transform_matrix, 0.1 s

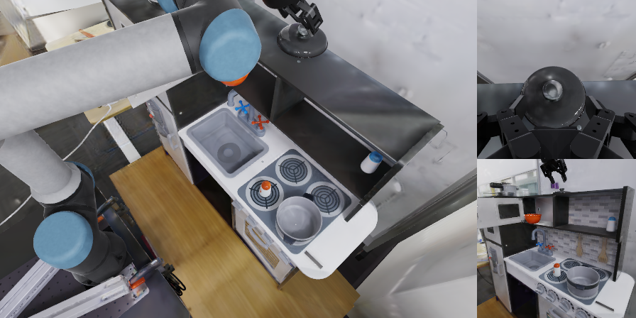R 651 -77 959, 61 -4 -79, -7 -100 0, 74. Camera 176 -404 1313, 35 38 -85, 74 -68 0
matrix: 0.790 -0.073 0.609 0.651 -0.060 -0.997 -0.042 -0.077 0.610 -0.003 -0.792 0.959; gripper: 0.074

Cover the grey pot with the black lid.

matrix: 0.790 -0.067 0.609 0.674 -0.055 -0.998 -0.039 -0.074 0.610 -0.003 -0.792 0.948; gripper: 0.065
